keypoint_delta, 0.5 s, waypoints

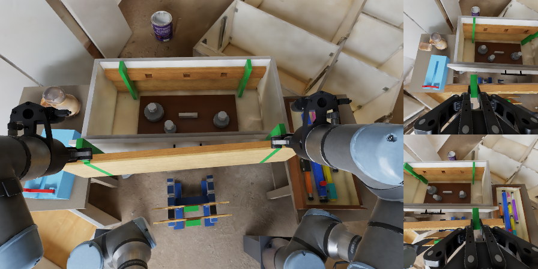R 234 519 195, -4 91 40, 100 1 8, 18. L -300 520 147, -3 95 31, 100 0 8, 18. Camera 1476, 2 93 37, 100 -2 0

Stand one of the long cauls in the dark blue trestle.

R499711500518499501484499498 L499709499484500500519500502
